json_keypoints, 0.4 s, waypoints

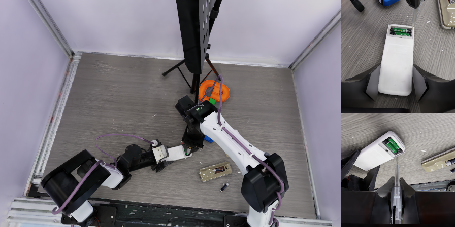R 262 -58 90, -6 1 -100, -28 -96 0, 10. L 249 20 20, 39 -87 -31, -91 -41 -1, 56. Camera 61 6 892, 40 2 -92, 7 -100 1
{"right": {"points": [268.9, -59.8, 209.9, 265.7, -43.7, 90.1, 257.3, -72.5, 90.2]}, "left": {"points": [202.8, 124.0, 57.4, 214.7, 4.6, 19.4, 284.0, 35.5, 19.9]}}

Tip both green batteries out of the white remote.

{"right": {"points": [269.9, -60.6, 206.7, 264.3, -48.7, 87.0, 258.9, -68.0, 87.0]}, "left": {"points": [202.0, 123.3, 58.5, 231.0, 12.7, 17.8, 263.7, 27.2, 17.5]}}
